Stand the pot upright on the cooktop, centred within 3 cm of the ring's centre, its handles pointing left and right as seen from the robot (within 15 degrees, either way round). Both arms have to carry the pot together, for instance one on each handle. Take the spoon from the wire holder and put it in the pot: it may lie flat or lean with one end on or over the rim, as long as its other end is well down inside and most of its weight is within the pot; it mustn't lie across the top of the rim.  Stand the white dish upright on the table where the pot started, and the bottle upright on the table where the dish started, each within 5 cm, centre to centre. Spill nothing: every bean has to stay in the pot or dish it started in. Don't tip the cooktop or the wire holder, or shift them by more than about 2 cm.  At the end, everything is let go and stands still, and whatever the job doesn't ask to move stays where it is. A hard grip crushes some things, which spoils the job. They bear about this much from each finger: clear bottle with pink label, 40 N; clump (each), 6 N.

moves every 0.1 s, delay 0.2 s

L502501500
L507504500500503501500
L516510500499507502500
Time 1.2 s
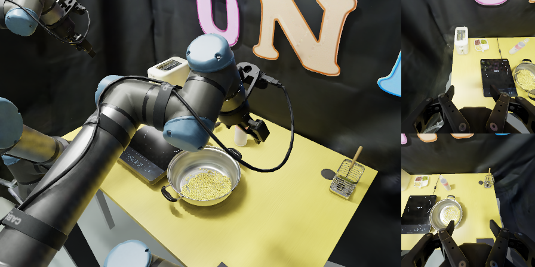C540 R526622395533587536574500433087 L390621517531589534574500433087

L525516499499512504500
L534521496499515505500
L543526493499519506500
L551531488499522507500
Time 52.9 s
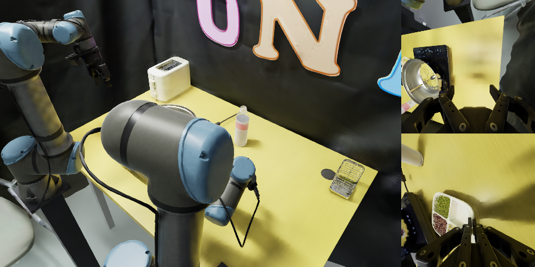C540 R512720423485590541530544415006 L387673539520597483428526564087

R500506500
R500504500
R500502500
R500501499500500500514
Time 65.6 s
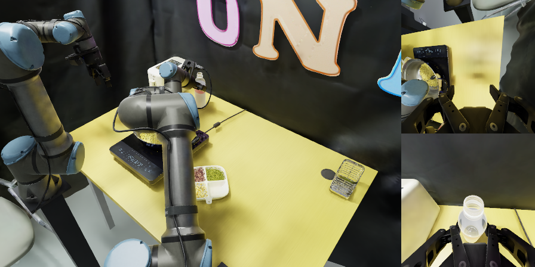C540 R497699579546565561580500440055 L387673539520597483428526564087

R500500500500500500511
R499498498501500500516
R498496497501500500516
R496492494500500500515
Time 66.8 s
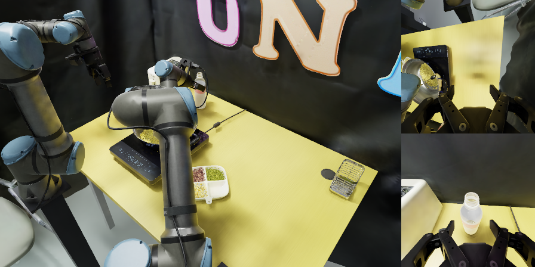C540 R492693572546565561580499440087 L387673539520597483428526564087

R495482493
R496482494
R497481495
R497481495
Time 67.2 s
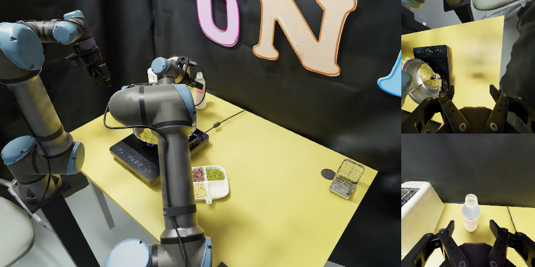C540 R490688570546565561580499440087 L387673539520597483428526564087

R496481495
R497485496
R498488497
R499493499
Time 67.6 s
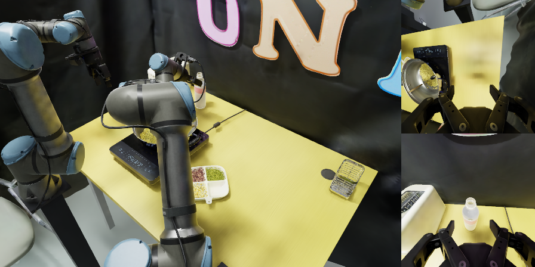C540 R489683568546565561580499440087 L387673539520597483428526564087

R500494500
R500496500
R500496500
R500497500
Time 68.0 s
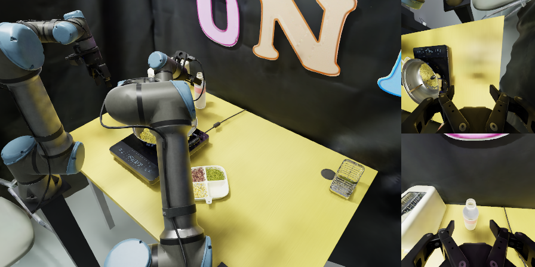C540 R489682568546565561580499440087 L387673539520597483428526564087

R500496500
R500497500
R500498500
hold
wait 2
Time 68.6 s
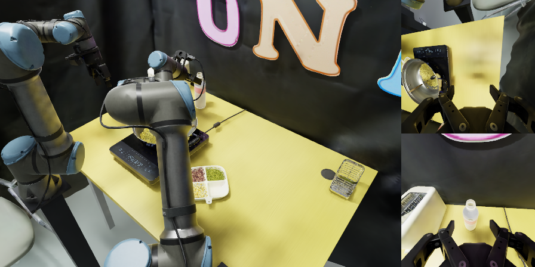C540 R489681568546565561580500440087 L387673539520597483428526564087

hold
hold
hold
hold
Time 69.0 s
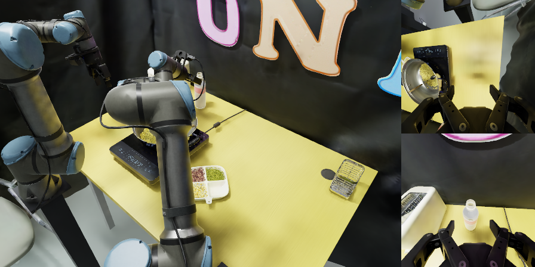C540 R489681568546565561580500440087 L387673539520597483428526564087

hold
hold
hold
hold
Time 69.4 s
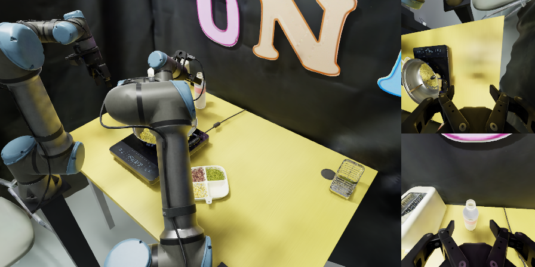C540 R489681568546565561580500440087 L387673539520597483428526564087

hold
hold
hold
hold
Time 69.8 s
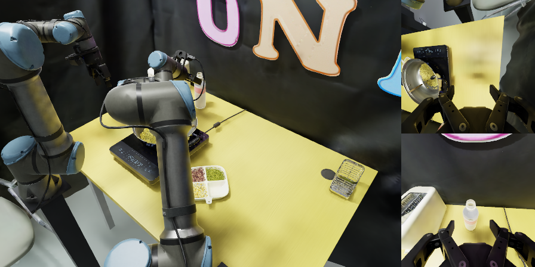C540 R489681568546565561580500440087 L387673539520597483428526564087

done
